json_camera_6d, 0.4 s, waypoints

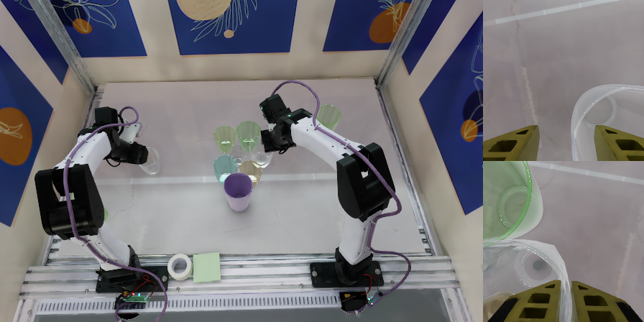R 103 -53 1024, -9 15 98, 98 -14 11, 6. L -346 -15 1033, 11 17 98, 98 11 -13, 37. Camera 948, -2 -51 -86
{"right": {"position": [0.103, -0.053, 1.024], "rotation": [-0.160, -0.978, 0.136, 0.983, -0.145, 0.114], "gripper": 0.006}, "left": {"position": [-0.346, -0.015, 1.033], "rotation": [0.133, -0.979, 0.153, 0.985, 0.114, -0.131], "gripper": 0.037}}

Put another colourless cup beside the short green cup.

{"right": {"position": [0.106, -0.042, 1.029], "rotation": [-0.166, -0.972, 0.164, 0.983, -0.151, 0.103], "gripper": 0.000}, "left": {"position": [-0.340, -0.015, 1.033], "rotation": [0.138, -0.978, 0.158, 0.985, 0.118, -0.127], "gripper": 0.038}}
